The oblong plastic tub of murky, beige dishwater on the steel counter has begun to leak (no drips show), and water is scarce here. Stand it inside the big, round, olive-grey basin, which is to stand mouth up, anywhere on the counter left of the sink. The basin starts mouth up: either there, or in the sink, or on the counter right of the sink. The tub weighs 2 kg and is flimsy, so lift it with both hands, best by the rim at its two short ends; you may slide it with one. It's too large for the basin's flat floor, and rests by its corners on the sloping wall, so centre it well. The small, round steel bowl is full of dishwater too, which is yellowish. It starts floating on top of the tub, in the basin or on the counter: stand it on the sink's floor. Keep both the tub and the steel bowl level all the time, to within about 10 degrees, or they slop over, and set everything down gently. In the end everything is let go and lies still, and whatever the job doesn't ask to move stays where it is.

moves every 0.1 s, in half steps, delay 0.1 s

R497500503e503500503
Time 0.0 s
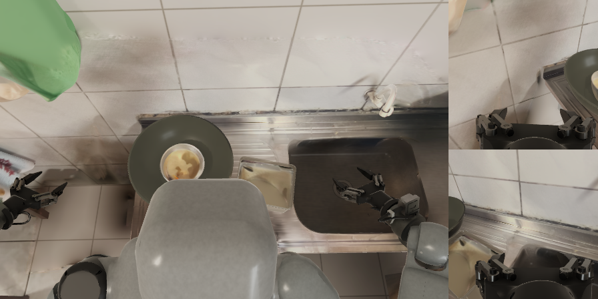C567 R595731329468558575592501540090e592699186 L373733326530559575592502461089e374700187

R491502512500494498500e513500511
R477502524501488494500e528498524
R464502539502480491500e544496539
R450504550504474489500e555496553
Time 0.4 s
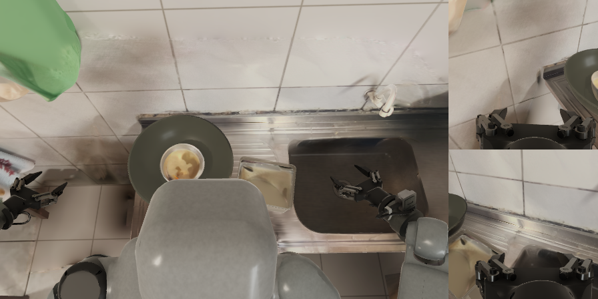C567 R593732332465559573590498544090e596699189 L373733326530559575592502461089e374700187

R436506560503470487500e565494569
R422506563503464485500e570490582
R411506568504460481500e574484598
R399508568505456478500e575480612
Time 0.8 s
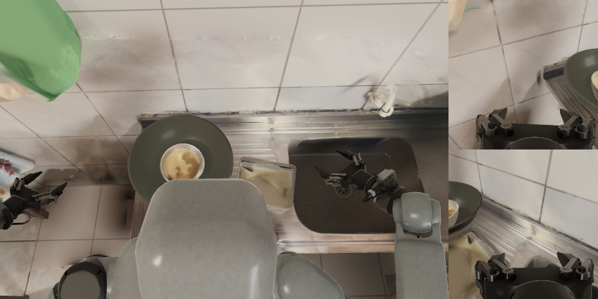C567 R581733343457561566578489562090e607697203 L373733326530559575592502461089e374700187

R384510565507450476500e570474628
R375512561507448476500e565468639
R365514555508446473500e553462652
R361518546510442471500e540456659
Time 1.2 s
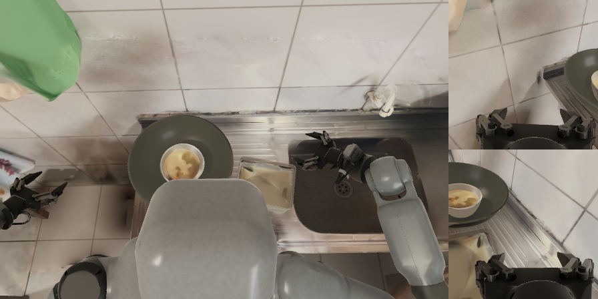C567 R560736356448567553551474582090e620692227 L373733326530559575592502461089e374700187

R356520533509440469500e526450666
R355524523509440469500e510444668
R355530511511438469500e493440668
R358538498511438469500e476438665
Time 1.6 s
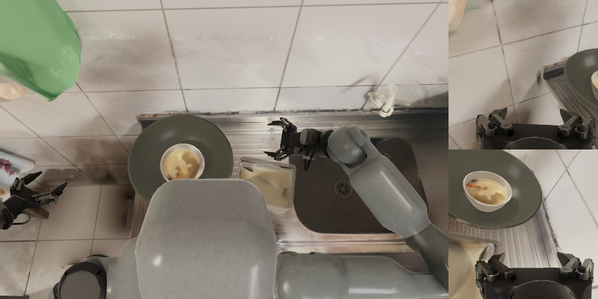C567 R533739363445575537509461592090e624682257 L373733326530559575592502461089e374700187

R368534489513440466500e460432657
R377534483513442468500e444430650
R387540474511442469500e431432639
R401544469511444469500e423434628
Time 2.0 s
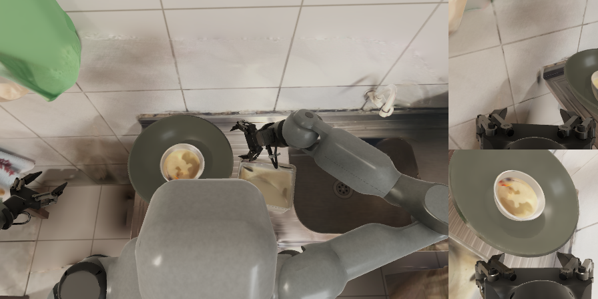C567 R508747361450584522464456583090e617670286 L373733326530559575592502461089e374700187

R412544467511446469500e415438614
R424544464512450471500e412442598
R437542465510452473500e410448584
R447540467509456477500e413454569
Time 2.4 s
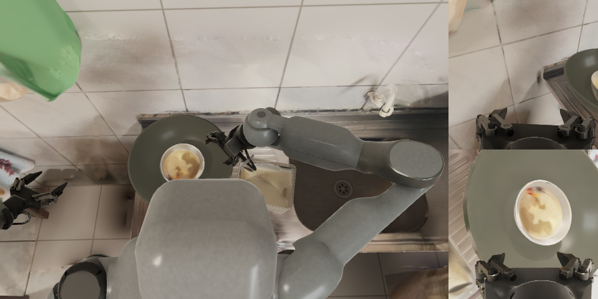C567 R492755355461591513430462560090e601659307 L373733326530559575592502461089e374700187

R459534472510464479500e420460555
R469530474508470482500e428466545
R475524479505474485500e440474534
R484518485504482489500e454482525
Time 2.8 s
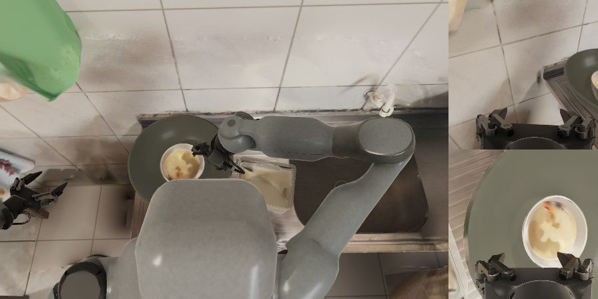C567 R484761349471595510413469539090e587652317 L373733326530559575592502461089e374700187

R490510494503490493500e472488513
R497504497502494498500e487494505
hold
hold
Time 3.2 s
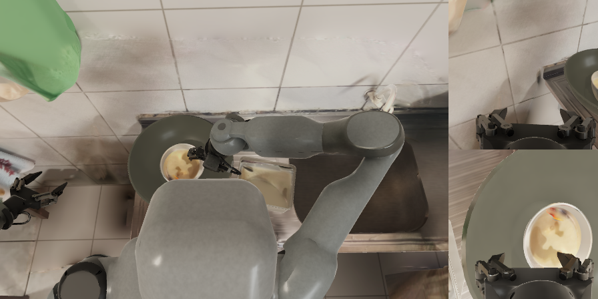C567 R482763348474596510410472533090e582650320 L373733326530559575592502461089e374700187

hold
hold
R498512498500500500460
R495524497500500500460
R496532493500500498460
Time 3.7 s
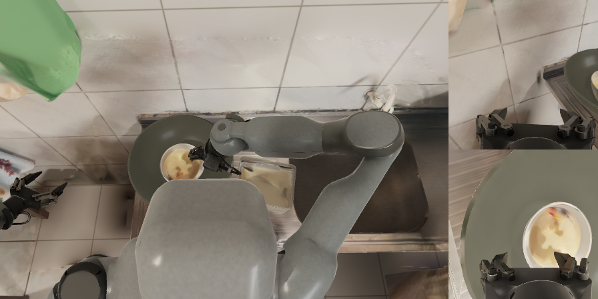C567 R482764348474596510410472533071e582650320 L373733326530559575592502461089e374700187

R496532493500500498479
R497532495500500500491
R497534495
R499534494
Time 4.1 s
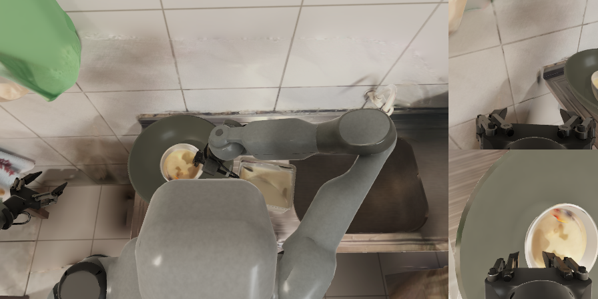C567 R481770347474596511410472532041e580653323 L373733326530559575592502461089e374700187

R499522494
R498518498
R494520501
R496522501
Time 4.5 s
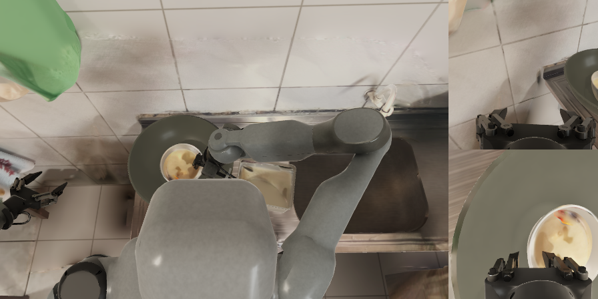C567 R480774347474596510410472532041e579655324 L373733326530559575592502461089e374700187

R498518500
R498510500500500498460
R498504500500500498460
R500502500500500500470
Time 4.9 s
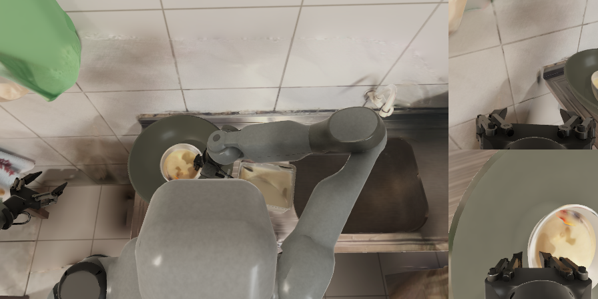C567 R480777347474596510409472532021e577656326 L373733326530559575592502461089e374700187

R500500500500502500489
hold
hold
hold
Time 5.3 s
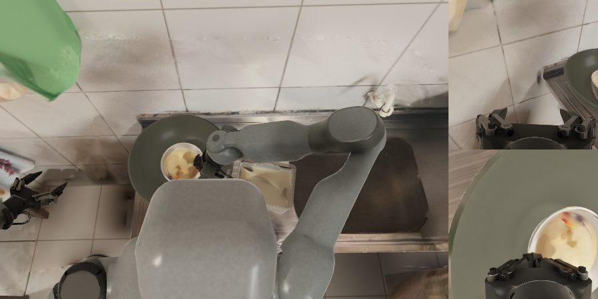C567 R480777347475596510410473533003e577656326 L373733326530559575592502461089e374700187

R500490502
R500480502
R498456502
R493434506
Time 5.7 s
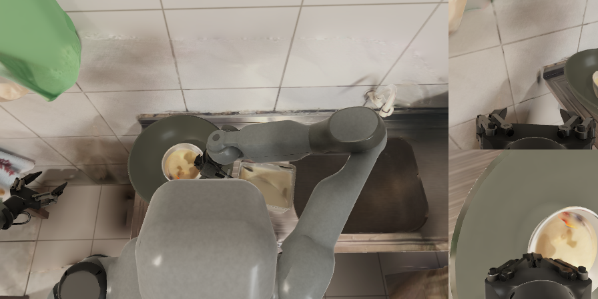C567 R481776346476597509409474533003e577655325 L373733326530559575592502461089e374700187

R492418508
R494410510
R494406510
R494406512
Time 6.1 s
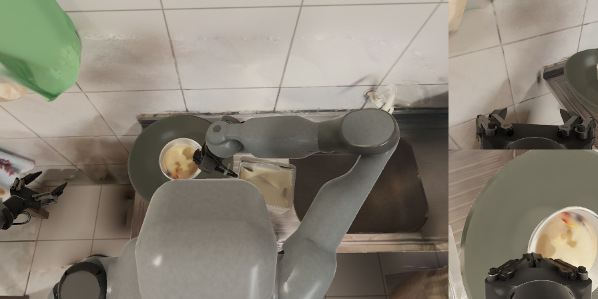C567 R481762346476597509409474533003e580649321 L373733326530559575592502461089e374700187

R494414510
R494422510
R494442510
R494456512
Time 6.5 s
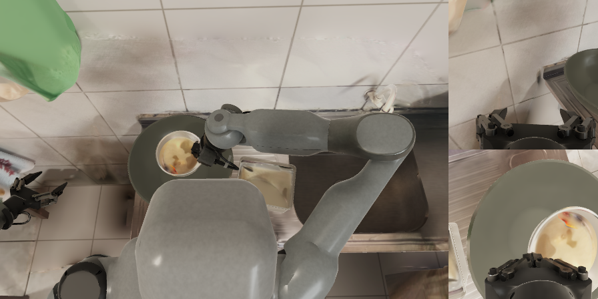C567 R480748346476597509409474533003e582643316 L373733326530559575592502461089e374700187

R495474507
R495484507
R497492507
R497492505
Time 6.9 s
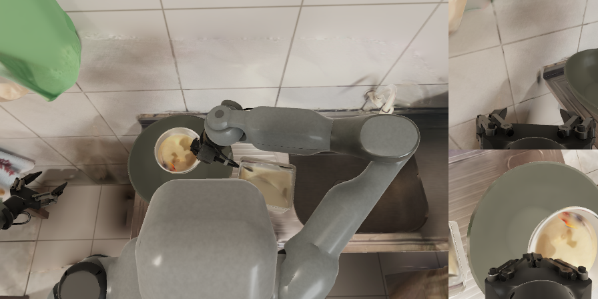C567 R480744346475596510409473533003e583641315 L373733326530559575592502461089e374700187

R497492505
R497492505
R497494505
R497496503
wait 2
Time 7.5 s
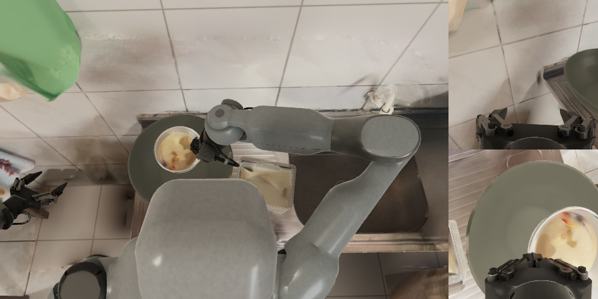C567 R480743347475596510410473533003e584642314 L373733326530559575592502461089e374700187

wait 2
R510498508e509504496
R538494530500506502498e531512485
R577490560500516502498e562526465
R621490581502526502498e585540448
R655494588502530502498e600552428
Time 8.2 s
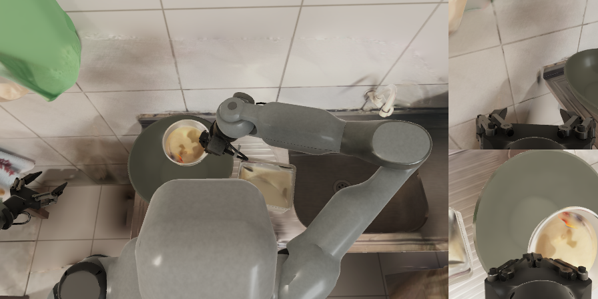C567 R489742354475596512412472538003e591645310 L373733326530559575592502461089e374700187

R684504577498532502498e605562412
R703514562497536503498e601570401
R708526539496536501498e591574395
R696536515494534501498e575574397
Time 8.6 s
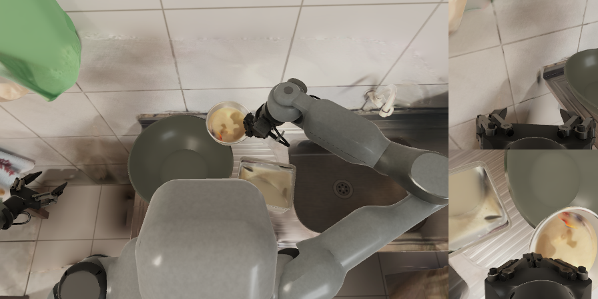C567 R525743368478596517421472555003e609656294 L373733326530559575592502461089e374700187

R667540495492528502498e557566407
R630536485494522501498e538554426
R578526484496514501498e522534452
R532512489498506500498e510514479
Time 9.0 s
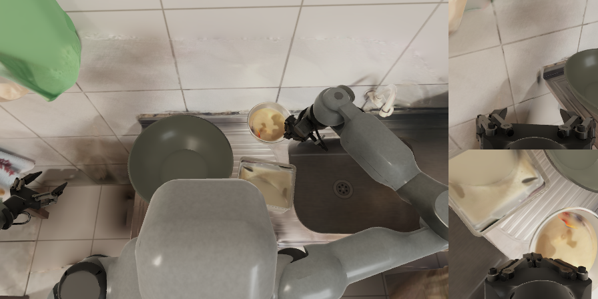C567 R556750368481597518432474568003e620667279 L373733326530559575592502461089e374700187

R505502497
hold
R497502497
R497502497
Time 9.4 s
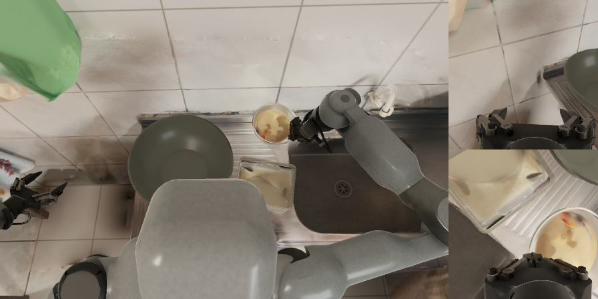C567 R558750368481596518433474570003e621669276 L373733326530559575592502461089e374700187

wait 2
R510504500500502500498e503504495
R539514501502512500498e509516475
R580528500504526499498e517534449
R617546492504538501498e521554423
R641564478506548501498e521572401
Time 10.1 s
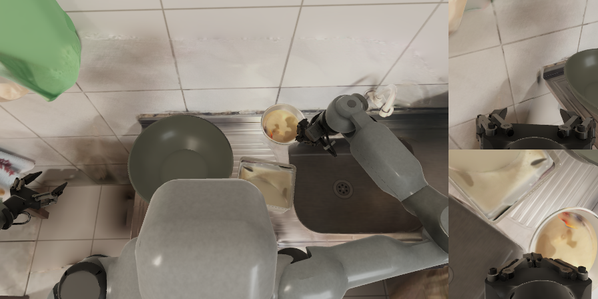C567 R569754368484596522441473576003e622673270 L373733326530559575592502461089e374700187

R655582461504554501498e515588384
R654600436503556503498e503598376
R645616416501558504498e487606372
R622622405501560504498e473612373
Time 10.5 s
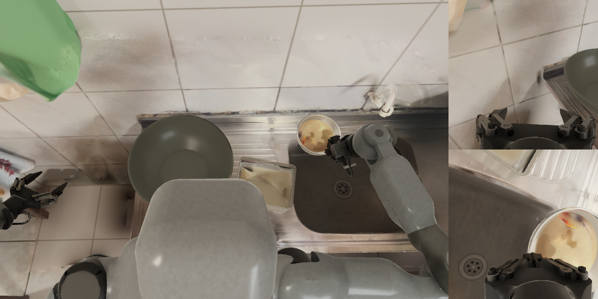C567 R600770360495596529471471591002e624689249 L373733326530559575592502461089e374700187

R593624397499554506498e459608382
R564624393497548507498e449602395
R541616400497542507498e445590410
R520598416497534505498e447574428
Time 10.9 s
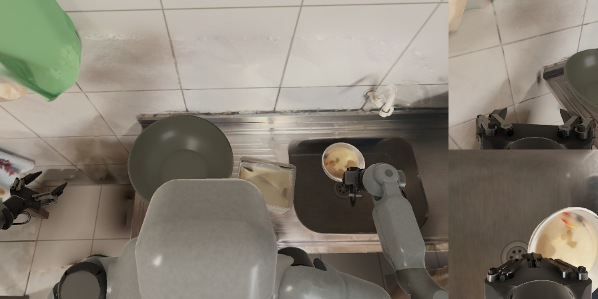C567 R619794340504596529505471596003e617708228 L373733326530559575592502461089e374700187

R506574435499526504498e455556447
R497546460499516504498e470534466
R494518483e487516487
R498502498
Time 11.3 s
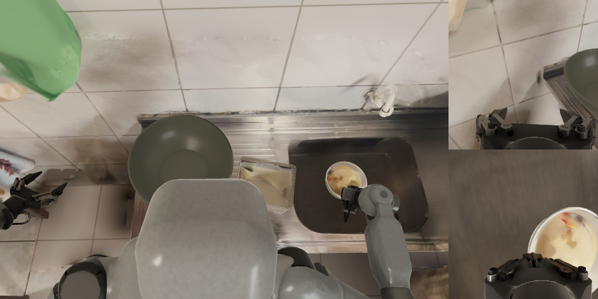C567 R621807329506596526521473594003e610718219 L373733326530559575592502461089e374700187

hold
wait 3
R500504498
R500508498
R498512498
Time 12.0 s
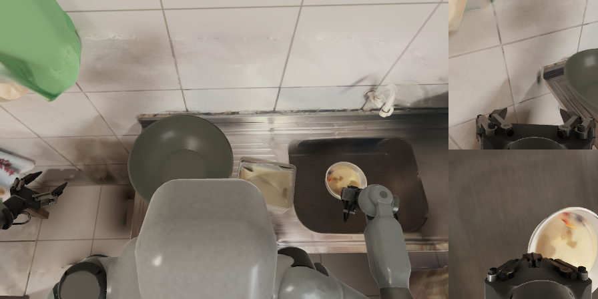C567 R621807329506596526521473594003e609719218 L373733326530559575592502461089e374700187

R500512500
R500510500
R500510502
R500510502
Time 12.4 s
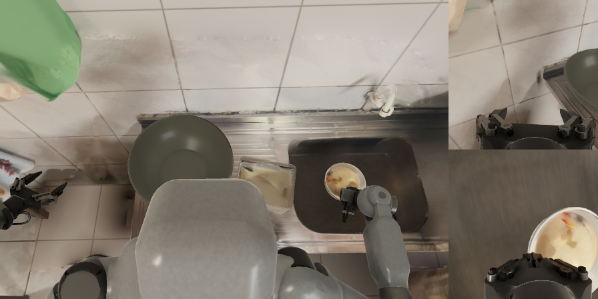C567 R621809329506596526521473594003e609719219 L373733326530559575592502461089e374700187

R500510500
R500506500
hold
hold
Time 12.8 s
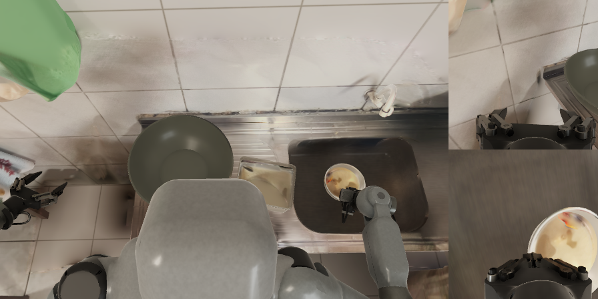C567 R621810328506596526521473594003e609719219 L373733326530559575592502461089e374700187

hold
R498502502
R500504500
hold
hold
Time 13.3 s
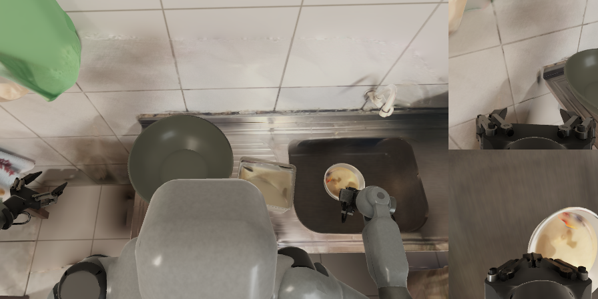C567 R621811329506596526521473594003e609720219 L373733326530559575592502461089e374700187

hold
hold
R500502500500500500539
R500502500500500500539
R499504494498500500531
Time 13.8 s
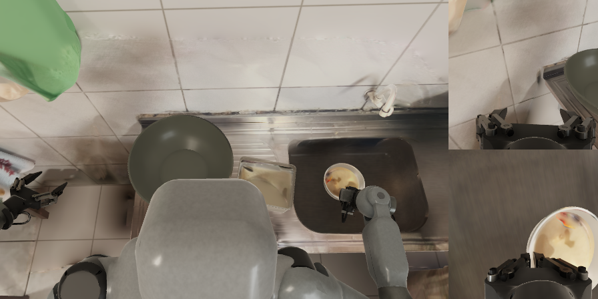C567 R621810330507596527521472594018e609720219 L373733326530559575592502461089e374700187

R499504494498500500512
R499504494
R499502496
hold
